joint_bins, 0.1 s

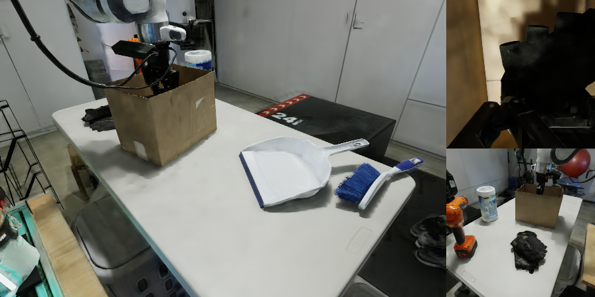R joints 20 -2 -10 -125 -1 123 0, 515 91 148, -2 0 -100, -18 98 0, 55. Camera 144 -595 438, 56 63 -54, 73 -68 -3

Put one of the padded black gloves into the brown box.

128 132 128 125 129 135 127 40
